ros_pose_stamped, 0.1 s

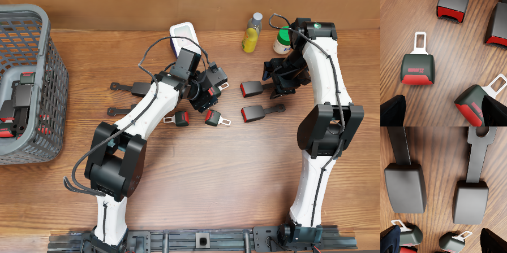R 454 -237 107, -6 27 -96, -98 -20 0, 67. L 439 -41 101, 26 -55 -79, -90 -44 1, 65. Camera 35 46 888, 35 -3 -94, -4 -100 1
right_pose: {position: {x: 0.4540, y: -0.2371, z: 0.1066}, orientation: {x: -0.767, y: 0.627, z: 0.107, w: 0.086}}
right_gripper: {position: 0.0674}
left_pose: {position: {x: 0.4387, y: -0.0414, z: 0.1011}, orientation: {x: 0.805, y: -0.497, z: 0.273, w: 0.176}}
left_gripper: {position: 0.0653}

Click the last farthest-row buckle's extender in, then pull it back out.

right_pose: {position: {x: 0.4553, y: -0.2453, z: 0.1148}, orientation: {x: -0.769, y: 0.627, z: 0.093, w: 0.086}}
right_gripper: {position: 0.0676}
left_pose: {position: {x: 0.4397, y: -0.0367, z: 0.1211}, orientation: {x: 0.802, y: -0.493, z: 0.290, w: 0.175}}
left_gripper: {position: 0.0666}
